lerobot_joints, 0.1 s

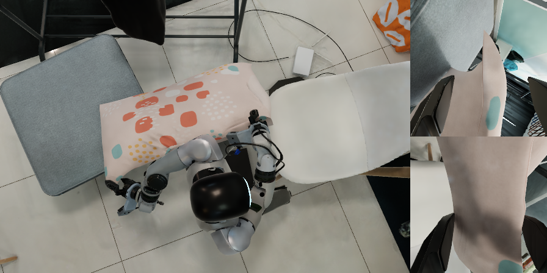R joints -66 22 42 16 -61 -24 84, 191 216 727, 17 55 -82, -18 83 52, 67. L joints 64 -7 -63 52 90 66 -51, -360 123 588, -71 55 -44, -53 0 85, 77. Camera -34 14 1878, 3 16 -99, 98 -21 0
{"right_j1.pos": -66.0, "right_j2.pos": 22.3, "right_j3.pos": 42.0, "right_j4.pos": 16.5, "right_j5.pos": -60.8, "right_j6.pos": -23.6, "right_j7.pos": 84.4, "right_grip.pos": 85, "left_j1.pos": 63.8, "left_j2.pos": -7.3, "left_j3.pos": -62.7, "left_j4.pos": 52.2, "left_j5.pos": 90.2, "left_j6.pos": 65.6, "left_j7.pos": -50.8, "left_grip.pos": 98}

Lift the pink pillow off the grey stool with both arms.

{"right_j1.pos": -65.9, "right_j2.pos": 22.4, "right_j3.pos": 42.1, "right_j4.pos": 16.4, "right_j5.pos": -60.6, "right_j6.pos": -23.6, "right_j7.pos": 84.4, "right_grip.pos": 46, "left_j1.pos": 65.0, "left_j2.pos": -8.1, "left_j3.pos": -64.9, "left_j4.pos": 56.6, "left_j5.pos": 91.9, "left_j6.pos": 66.0, "left_j7.pos": -47.9, "left_grip.pos": 100}
